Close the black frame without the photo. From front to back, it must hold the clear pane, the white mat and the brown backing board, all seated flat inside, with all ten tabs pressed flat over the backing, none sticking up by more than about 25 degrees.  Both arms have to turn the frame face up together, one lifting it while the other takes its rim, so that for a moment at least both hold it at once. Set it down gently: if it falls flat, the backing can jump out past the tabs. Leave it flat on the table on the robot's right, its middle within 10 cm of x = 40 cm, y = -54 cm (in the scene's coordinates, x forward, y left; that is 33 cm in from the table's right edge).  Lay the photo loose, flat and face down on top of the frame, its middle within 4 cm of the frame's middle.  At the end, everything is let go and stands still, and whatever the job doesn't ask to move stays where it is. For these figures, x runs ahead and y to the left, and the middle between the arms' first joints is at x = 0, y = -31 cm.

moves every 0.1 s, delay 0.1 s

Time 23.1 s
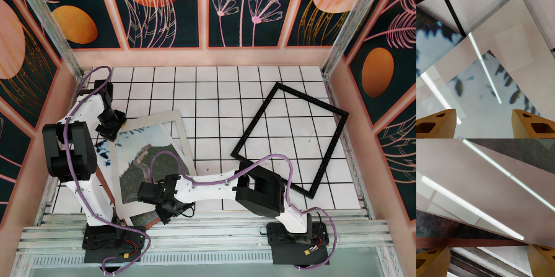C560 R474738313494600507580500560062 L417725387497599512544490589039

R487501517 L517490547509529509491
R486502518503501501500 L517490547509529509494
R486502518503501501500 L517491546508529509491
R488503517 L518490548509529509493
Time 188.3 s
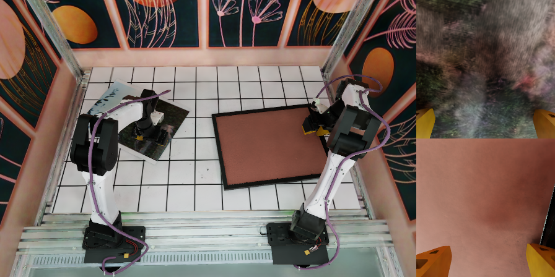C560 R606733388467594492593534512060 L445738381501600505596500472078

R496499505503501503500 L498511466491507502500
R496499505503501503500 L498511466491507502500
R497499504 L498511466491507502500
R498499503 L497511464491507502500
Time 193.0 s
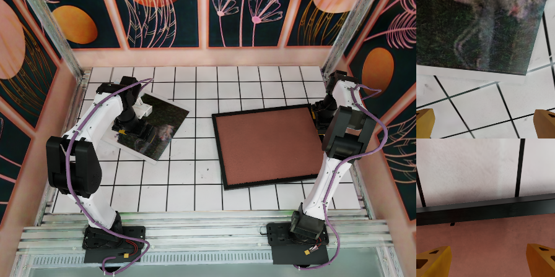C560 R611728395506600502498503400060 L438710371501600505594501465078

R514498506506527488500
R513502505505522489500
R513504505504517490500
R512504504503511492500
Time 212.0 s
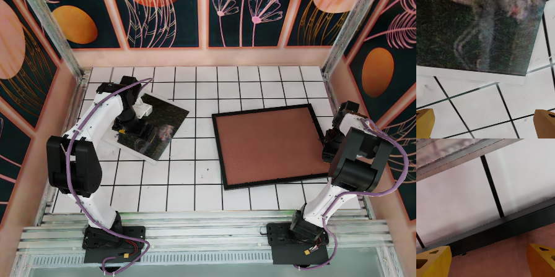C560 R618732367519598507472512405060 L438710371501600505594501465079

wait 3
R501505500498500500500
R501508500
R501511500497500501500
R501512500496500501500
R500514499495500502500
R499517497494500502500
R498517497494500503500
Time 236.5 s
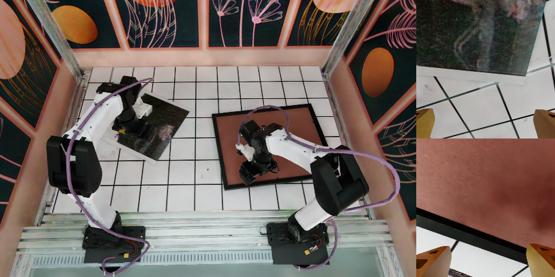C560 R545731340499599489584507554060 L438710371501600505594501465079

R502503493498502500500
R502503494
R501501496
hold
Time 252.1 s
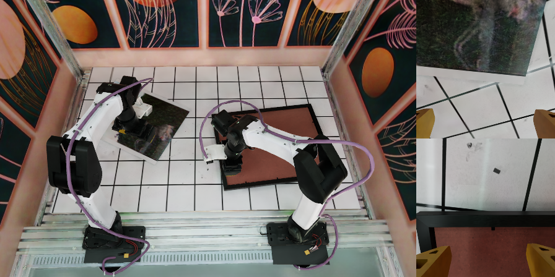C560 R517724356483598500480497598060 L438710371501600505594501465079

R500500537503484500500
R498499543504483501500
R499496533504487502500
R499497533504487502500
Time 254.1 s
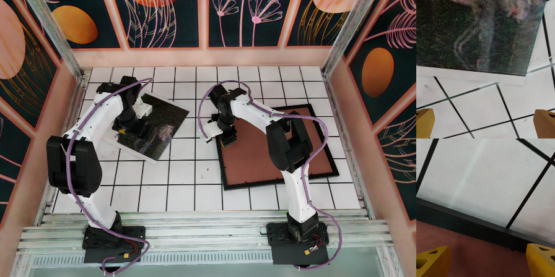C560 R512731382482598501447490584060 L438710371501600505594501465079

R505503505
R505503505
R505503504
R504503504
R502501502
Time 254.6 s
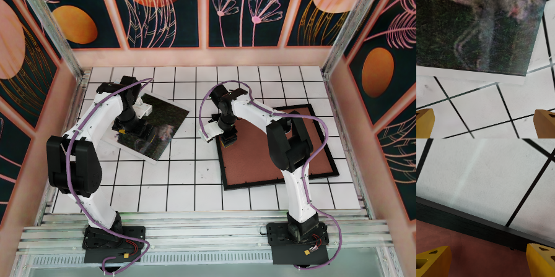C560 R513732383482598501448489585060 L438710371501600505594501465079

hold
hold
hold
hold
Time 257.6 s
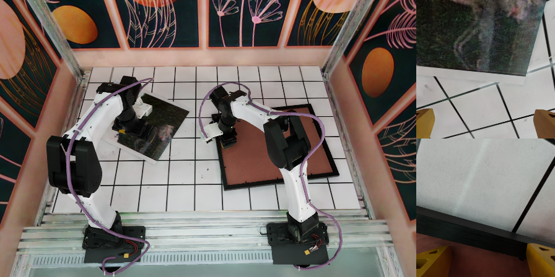C560 R513735383481598498457493590060 L438710371501600505594501465079

R512513490495525494500
R513514489495526494500
R513516487494527494500
R513518486493522494500
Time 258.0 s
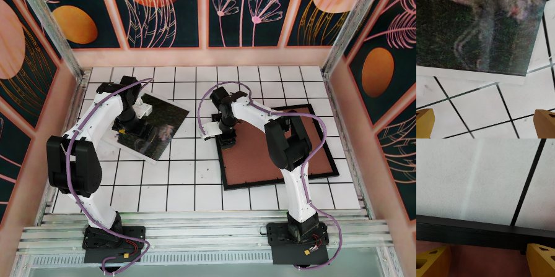C560 R514735383483599501475494597060 L438710371501600505594501465079

R511519485492515494500
R513523481489510493500
R515527477486507492500
R517532473482506490500
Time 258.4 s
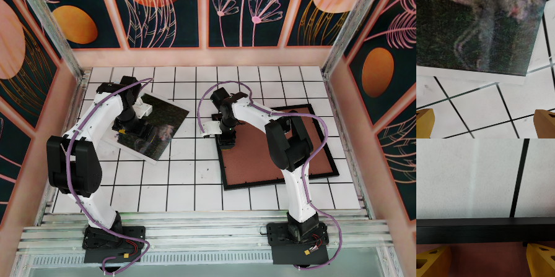C560 R515736383484599502484495599060 L438710371501600505594501465079

R519536469479506489500
R519536469480506489500
R519536468482507490500
R517533469483507492500
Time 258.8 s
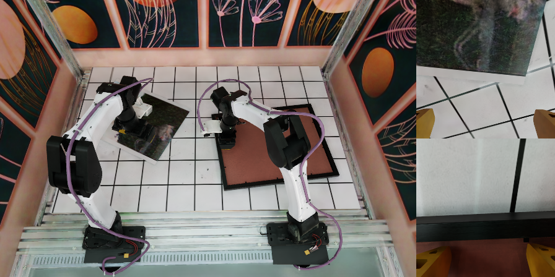C560 R516736384487599498489500599060 L438710371501600505594501465079

R516533469483507492500
R517533469483508491500
R517534469483508491500
R517534469483507491500
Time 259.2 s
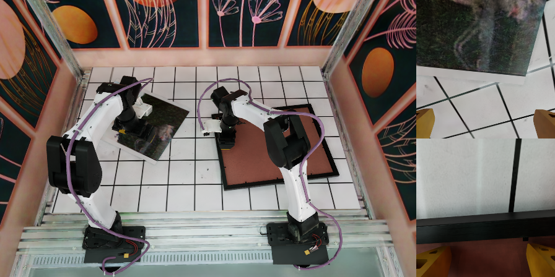C560 R516736384486599498493501600060 L438710371501600505594501465079

R518534469483505491500
R511515478489503495500
R504497488495500499500
R498480498500498503500
R492462508506497507500
R495456504503496505500
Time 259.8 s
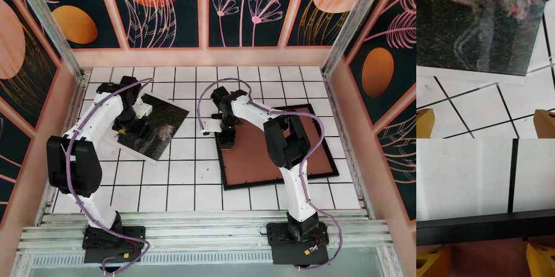C560 R516736383486599498494502600060 L438710371501600505594501465079

R499451502501494503500
R504457502500502502500
R509467502499510501500
R512478505498518500500
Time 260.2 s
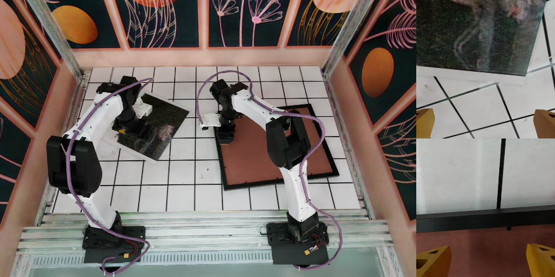C560 R515729385485599498493501600060 L438710371501600505594501465079

R511479511499524500500
R509480516501527501500
R510485516501529500500
R512489516500530500500
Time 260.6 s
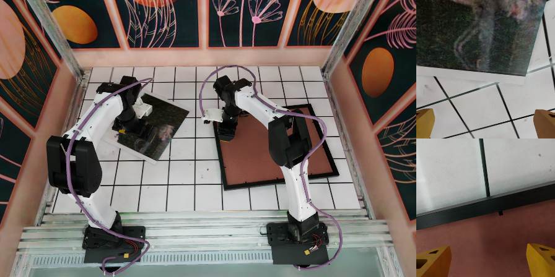C560 R518727388485599499515503599060 L438710371501600505594501465079

R512489518501531499500
R511487520502531499500
R511486521503531499500
R511486521503531500500
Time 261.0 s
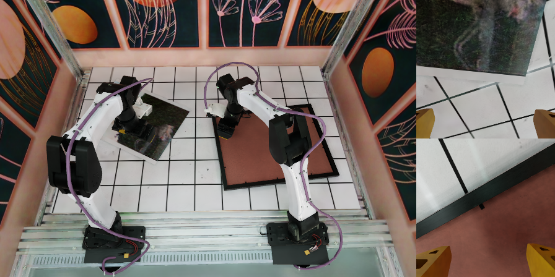C560 R521728391487599501541505591060 L438710371501600505594501465079

R512487521503531500500
R512487522503531500500
R511487523504531500500
R511486523504531500500
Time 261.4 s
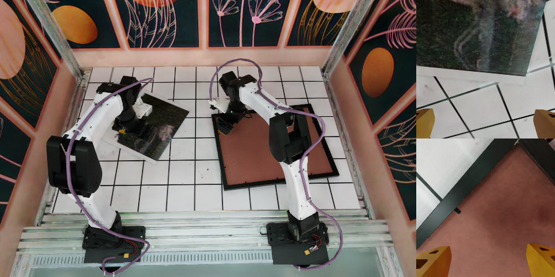C560 R523728395488599503565506576060 L438710371501600505594501465079

R512486523504532500500
R512486524504532501500
R513486523504532501500
R513487523504531501500
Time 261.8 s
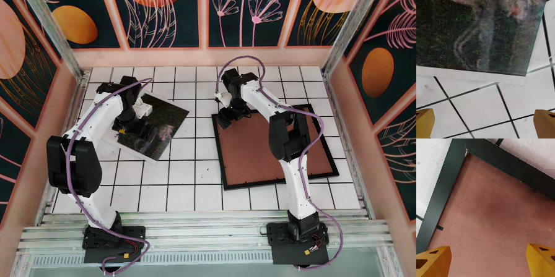C560 R526729399489599505583506555060 L438710371501600505594501465079

R512486523505531501500
R512486523505531501500
R512486524505532501500
R512486525506532501500
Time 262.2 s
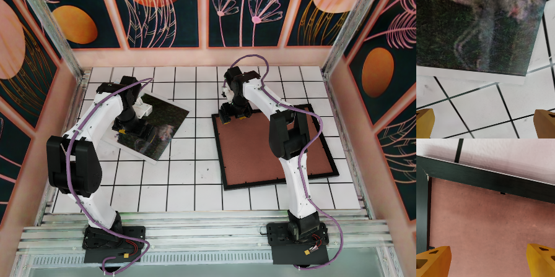C560 R528730403490599508595507530060 L438710371501600505594501465079

R513486525506532501500
R514486524506531501500
R513485525506531501500
R514485524506531501500
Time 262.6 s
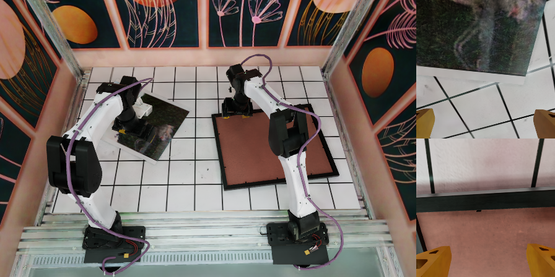C560 R530730408492599511600508502060 L438710371501600505594501465079

R514486523506531501500
R513490519506525501500
R511492516506520500500
R509492515506514500500
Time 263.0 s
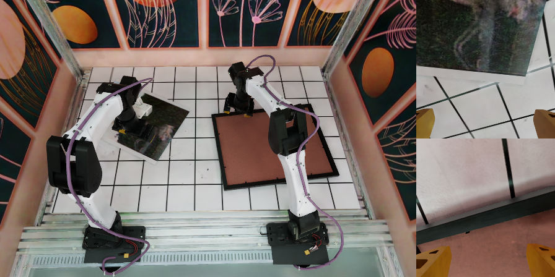C560 R533731410494599512597509479060 L438710371501600505594501465079

R507494513506509500500
R506497512506506499500
R506498512506505499500
R507500511505504499500
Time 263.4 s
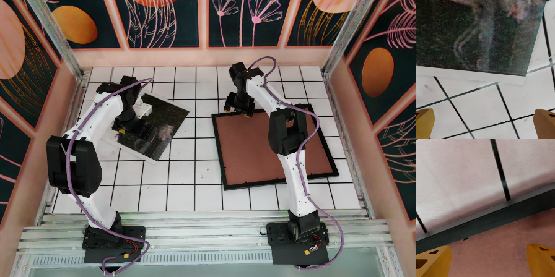C560 R533732411494599513596509474060 L438710371501600505594501465079

R507498510505503499500
R507496509505503499500
R507494509505503499500
R507492510505503499500
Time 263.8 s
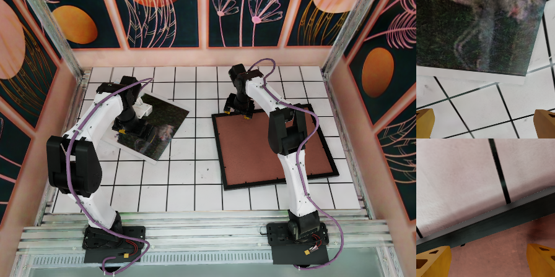C560 R533734411494599513596509473060 L438710371501600505594501465079

R506491510506503499500
R506491510506503499500
R506491509505502499500
R504489507504501499500
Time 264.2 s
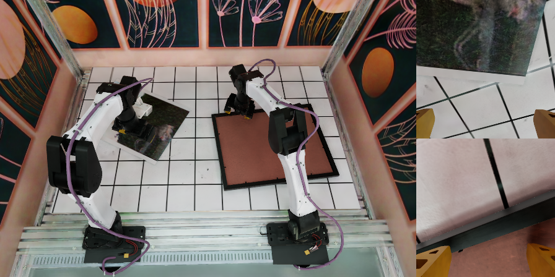C560 R534735412495599515596509472060 L438710371501600505594501465079

R502489505504501500500
R499489504503500500500
R498489503
R498490501
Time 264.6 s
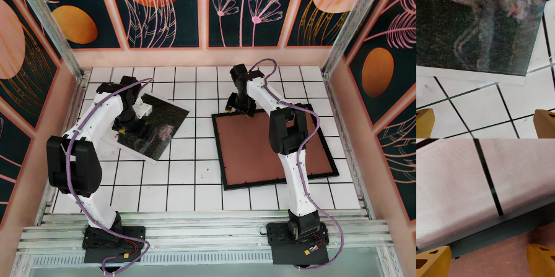C560 R535735413497599516595508471060 L438710371501600505594501465079

R498490501
R498490501
R498490501
R498491501
R498492501
R498495501
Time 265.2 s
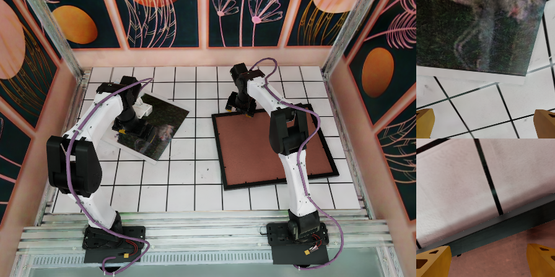C560 R535733414496598517595509471060 L438710371501600505594501465079

R498498501
hold
hold
R500502499
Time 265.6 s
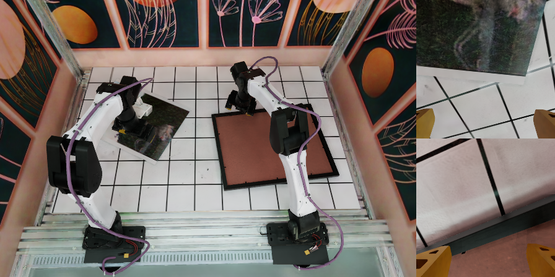C560 R535732414496598519595510471060 L438710371501600505594501465079

R500502499
R500502499
R500502499
R500502499
R500502499
R500502499
R500502499
R500502499
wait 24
R500506500
R500510501
R500513501498500500500
R499514501
R500517499497500499500
R500519499497499499500
R501522498496500498500
R501524497495500498500
R501522497495500498500
R501519498496500498500
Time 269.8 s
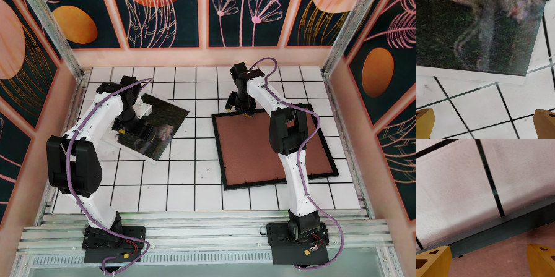C560 R535734414497599516595508471060 L438710371501600505594501465079

R501514499
R500511499
R501511500
R501511500
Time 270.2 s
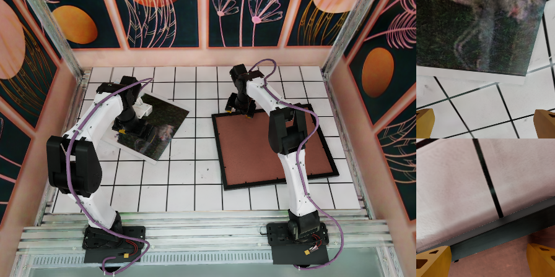C560 R535735413497599515595508471060 L438710371501600505594501465079

R501510500
R501509499
R501508498
R501508498
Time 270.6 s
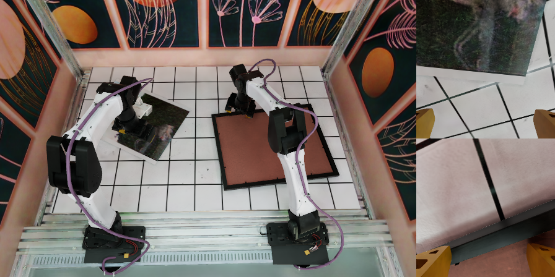C560 R535736414497599515595508471060 L438710371501600505594501465079

R502508498
R502508498
R502510497498494499500
R503511495498487499500
R503513493497482498500
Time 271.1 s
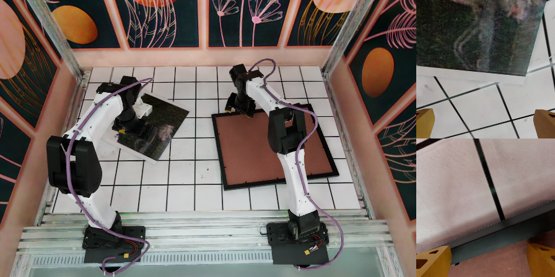C560 R535736414497599516596507474060 L438710371501600505594501465079

R504514491496478498500
R505516488495477498500
R505518488495474497500
R506519487496473497500
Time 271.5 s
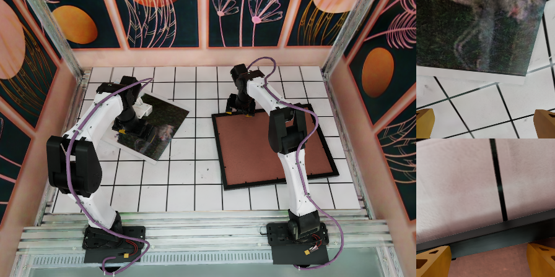C560 R535736413495599514599507490060 L438710371501600505594501465079

R507521486495472496500
R507523486495477495500
R507525486494484495500
R509530483493489493500
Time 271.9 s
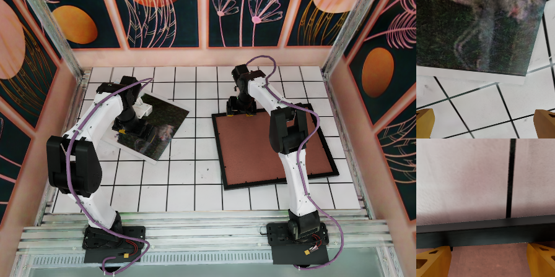C560 R535736412493599512600506507060 L438710371501600505594501465079

R511535480491491491500
R513540478489492488500
R516545476488494486500
R517544476488494486500
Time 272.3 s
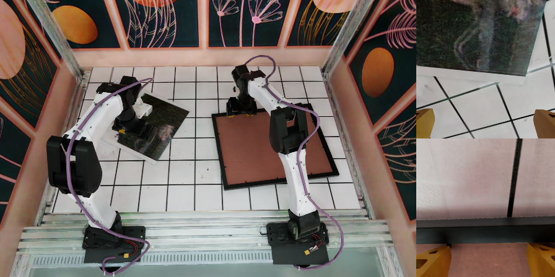C560 R535736412494599512599505511060 L438710371501600505594501465079

R517544475489492486500
R517544475489491486500
R517544475489491487500
R517544475489492487500
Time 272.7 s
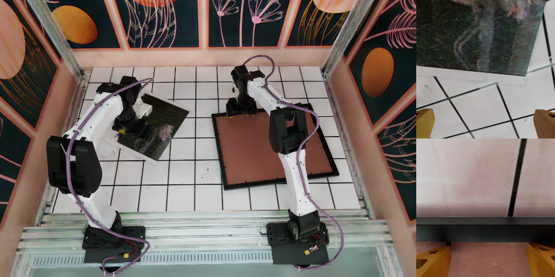C560 R535736412497599512599501517060 L438710371501600505594501465079

R516543476489493489500
R514541477488495491500
R514541477489496492500
R509521486494498495500
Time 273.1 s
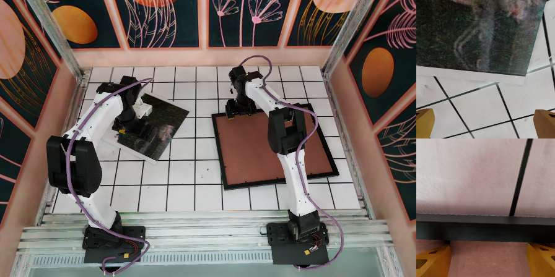C560 R535736411499599513598499520060 L438710371501600505594501465079

R504501495499500499500
R499480504505501502500
R494461512510503505500
R498457508507506504500
R502453503505509502500
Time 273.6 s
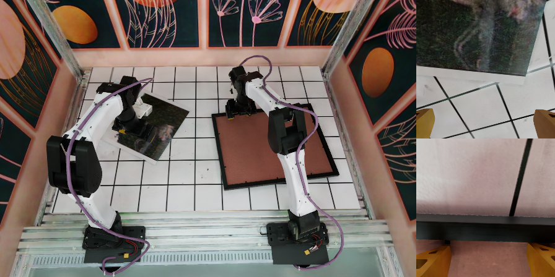C560 R535736412499599513598499519060 L438710371501600505594501465079

R516457504504514503500
R531467504502519504500
R543475507503523505500
R549476510504525507500
